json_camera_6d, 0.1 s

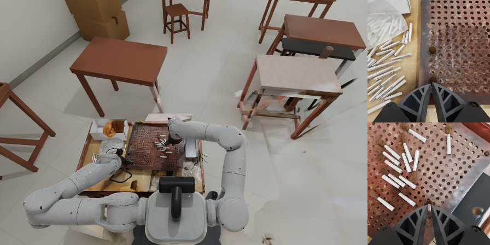R -55 140 1249, -10 43 90, 85 -43 30, 6. L -373 251 1228, 2 16 99, 100 5 -3, 12. Camera 1255, 2 -56 -83
{"right": {"position": [-0.055, 0.140, 1.249], "rotation": [-0.516, -0.794, 0.321, 0.850, -0.429, 0.305], "gripper": 0.006}, "left": {"position": [-0.373, 0.251, 1.228], "rotation": [0.058, -0.985, 0.162, 0.998, 0.054, -0.028], "gripper": 0.012}}

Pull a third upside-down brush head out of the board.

{"right": {"position": [-0.055, 0.140, 1.250], "rotation": [-0.508, -0.801, 0.316, 0.855, -0.424, 0.299], "gripper": 0.000}, "left": {"position": [-0.371, 0.252, 1.230], "rotation": [0.058, -0.985, 0.162, 0.998, 0.054, -0.028], "gripper": 0.012}}
